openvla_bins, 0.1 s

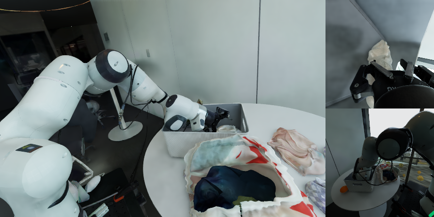R 330 94 829, 86 38 35, 47 -86 -22, 87. Camera 556, -20 -90 -40

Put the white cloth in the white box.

128 128 128 128 128 128 255
